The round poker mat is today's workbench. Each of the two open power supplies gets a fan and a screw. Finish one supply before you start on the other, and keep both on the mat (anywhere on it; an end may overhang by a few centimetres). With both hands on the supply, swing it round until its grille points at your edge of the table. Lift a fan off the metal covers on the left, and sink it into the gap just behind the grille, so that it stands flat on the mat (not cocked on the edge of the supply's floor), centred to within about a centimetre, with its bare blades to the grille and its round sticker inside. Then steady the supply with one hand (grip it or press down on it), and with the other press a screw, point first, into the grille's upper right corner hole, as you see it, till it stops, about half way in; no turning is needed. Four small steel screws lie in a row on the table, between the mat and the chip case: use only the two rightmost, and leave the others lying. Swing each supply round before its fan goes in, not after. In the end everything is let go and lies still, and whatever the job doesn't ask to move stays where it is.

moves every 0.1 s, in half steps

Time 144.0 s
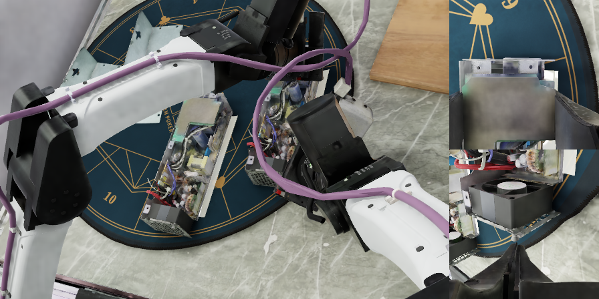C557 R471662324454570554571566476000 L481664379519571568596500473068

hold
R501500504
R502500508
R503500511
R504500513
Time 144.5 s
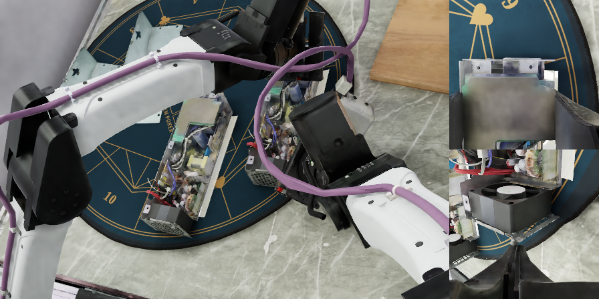C557 R472662326454570554571566475000 L481664379519571568596500473068

R504500513
R504500513
R503498510
R500498508
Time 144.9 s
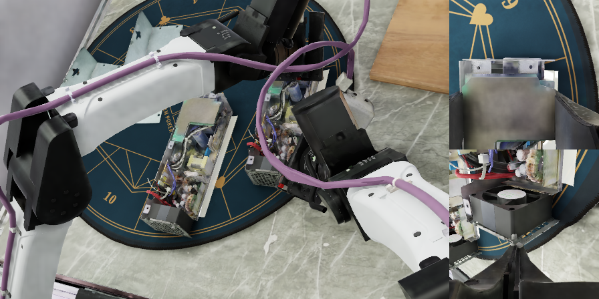C557 R472662326453570553571566476000 L481664379519571568596500473068

R502498508
R502498508
R502498508
R502498508
R502498508
R502498506
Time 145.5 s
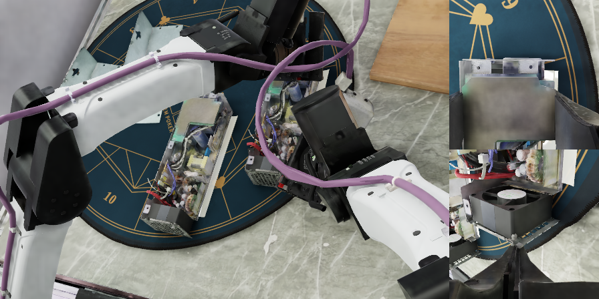C557 R472662326453571553571566476000 L481664379519571568596500473068

R502498506
R502498506
R502498506
R502498506
R502498506
R500498492 L501500498
R496496478 L501500496
R504488457 L498500494
R515480439 L498500492
R536458426501502502519 L495500491
R549444420497498503519 L495500489
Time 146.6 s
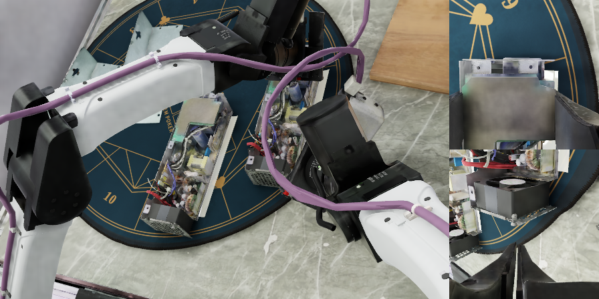C557 R475657323455567558571567477010 L481664379519571568596500473068

R562446421492496502540 L495500489
R569458418485494500540 L495500489
R556480416480490498540 L497500489498500501520
R542494416476486497540 L495500489499500502520
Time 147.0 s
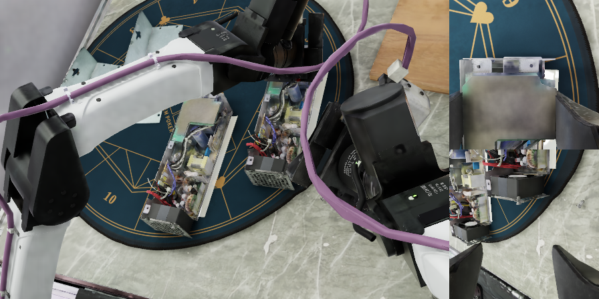C557 R485646319457565563569568477059 L481665379519571568596500472069

R517504430479484498529 L497500490501500502518
R502506445484486501517 L506494498
R491506455487486504500 L509478503
R490506461489488505500 L511462507505498494500
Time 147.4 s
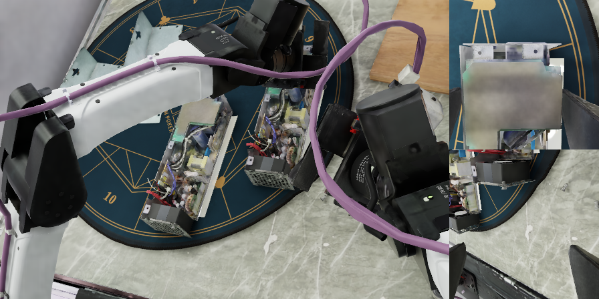C557 R489646315458569559571565474087 L479666377518573566596502472087

R489504464491488505500 L507444510505498494500
R490502467493490504500 L507426510505498494500
R491502471495492504500 L508408512505498494500
R494504479495494504500 L507398510505498494500
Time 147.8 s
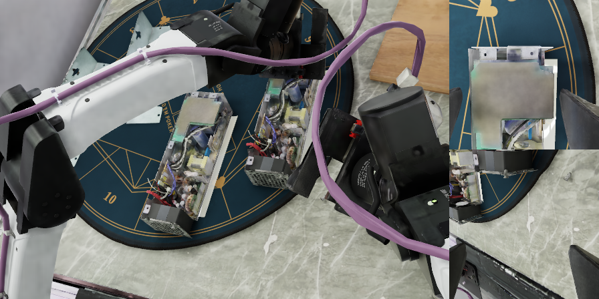C557 R488645312455569557571566475087 L480658377518572567596501472087

R496510487494496502500 L505408509
R499514490 L499424504
R500512494 L496456501
R501510498 L496478501
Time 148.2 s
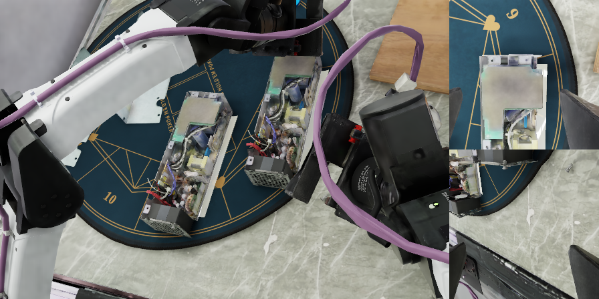C557 R487645310453570554571566475087 L480647378519571568596500472087

R502506501 L496492501
R501504502 L499494504
R501504502 L504490507
L505488509
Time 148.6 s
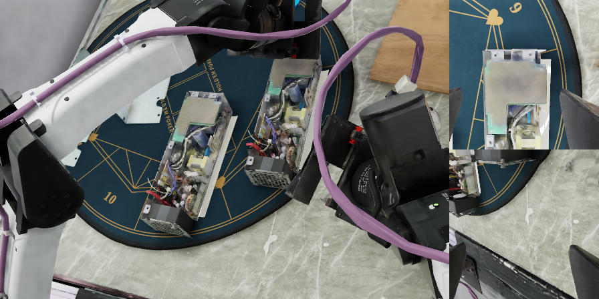C557 R487646310453570554571566475087 L479648377518572567596501472087

R501502504 L505488509
R501502504 L505492509
L502500506
L501506504
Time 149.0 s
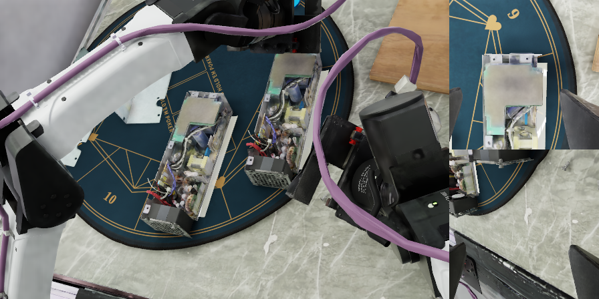C557 R487646310453570554571566475087 L480645378519571568596500473087

R501498504 L499508504
R501498504 L499508504
L499508502
L499508502
L499508502
L501508502
L501508502
L501508502
L501508502
L501508502
L502508499
L502508499
L502506501
L501506502
